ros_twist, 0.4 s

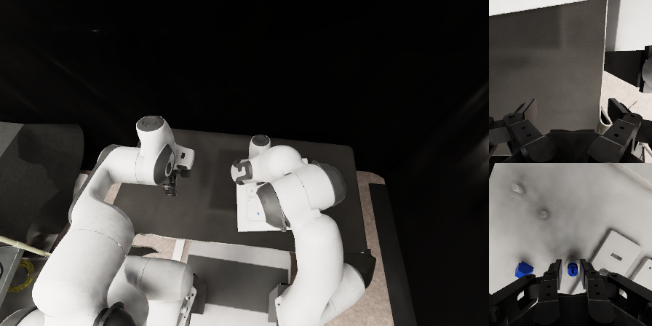R 521 -44 36, 0 -1 -100, -79 -61 0, 24. L 327 250 316, -2 -1 -100, -100 0 2, 85. Camera -81 -23 1156, 53 4 -85, 10 -100 2

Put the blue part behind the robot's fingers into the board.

right_twist: {linear: {x: 0.001, y: 0.001, z: 0.000}, angular: {x: 0.00, y: 0.00, z: 0.00}}
right_gripper: {position: 0.024}
left_twist: {linear: {x: 0.000, y: 0.000, z: 0.000}, angular: {x: 0.00, y: 0.00, z: 0.00}}
left_gripper: {position: 0.085}
